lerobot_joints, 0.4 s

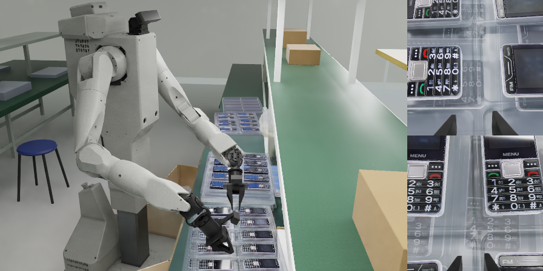R joints -20 -42 11 61 -16 -34 37, 691 -539 84, 60 20 -77, 31 -95 -1, 15. L joints 39 0 -55 -57 8 32 33, 638 -270 91, 22 -68 -70, -95 -30 -1, 25. Camera 996 -1664 920, -31 89 -34, 94 34 0
{"right_j1.pos": -19.9, "right_j2.pos": -41.6, "right_j3.pos": 11.2, "right_j4.pos": 60.9, "right_j5.pos": -15.6, "right_j6.pos": -34.3, "right_j7.pos": 37.0, "right_grip.pos": 16, "left_j1.pos": 39.1, "left_j2.pos": -0.5, "left_j3.pos": -55.0, "left_j4.pos": -56.8, "left_j5.pos": 7.5, "left_j6.pos": 32.2, "left_j7.pos": 33.2, "left_grip.pos": 27}

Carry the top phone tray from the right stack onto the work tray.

{"right_j1.pos": -19.9, "right_j2.pos": -41.5, "right_j3.pos": 11.1, "right_j4.pos": 60.9, "right_j5.pos": -15.4, "right_j6.pos": -34.3, "right_j7.pos": 36.4, "right_grip.pos": 18, "left_j1.pos": 39.9, "left_j2.pos": -0.3, "left_j3.pos": -56.7, "left_j4.pos": -56.1, "left_j5.pos": 9.6, "left_j6.pos": 31.5, "left_j7.pos": 32.3, "left_grip.pos": 28}
